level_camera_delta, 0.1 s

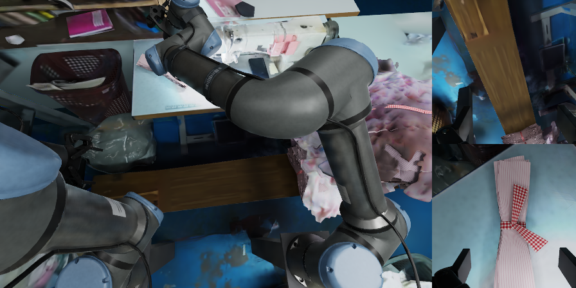R -177 661 659, -36 91 20, 48 0 88, 88. L -322 591 173, 33 93 16, 12 -21 97, 87. Camera 792, 3 92 38, 100 -3 0

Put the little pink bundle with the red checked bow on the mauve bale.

R496509503501499501500 L500500500500500500501
